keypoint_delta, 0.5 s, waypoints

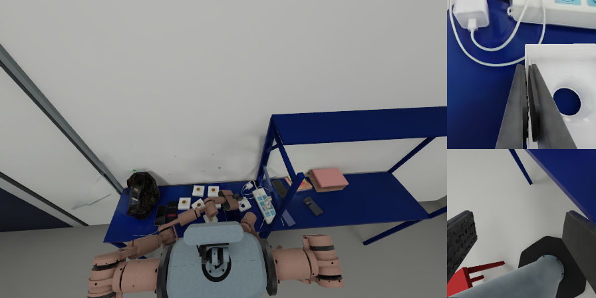R -123 1088 276, -66 75 1, 44 38 82, 69. L 118 1179 595, 70 62 36, 45 1 -89, 2. Camera 1219, -1 73 69, 100 1 0

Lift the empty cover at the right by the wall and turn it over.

R500500500498498496502502504 L503447502500497504504497496
